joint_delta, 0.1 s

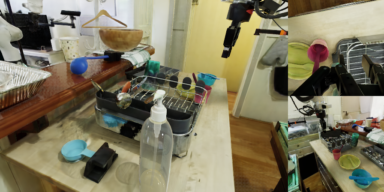R joints -5 -33 -9 -146 -1 118 -3, 380 -83 264, 7 6 -100, 16 98 7, 33. Camera 399 615 390, 36 -82 -44, -91 -42 3

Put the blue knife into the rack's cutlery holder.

R475536471510478533481501
